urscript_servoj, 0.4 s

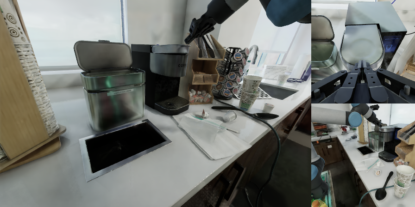R joints -192 -91 103 -150 -76 347, 645 57 354, 75 8 -65, 11 -99 0, 1. Camera 264 484 324, 73 -53 -42, -57 -82 5
servoj([-3.3569, -1.5954, 1.7999, -2.6108, -1.3257, 6.0611])
rq_move(251)

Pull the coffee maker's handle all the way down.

servoj([-3.3601, -1.6020, 1.8190, -2.6262, -1.3221, 6.0608])
rq_move(255)
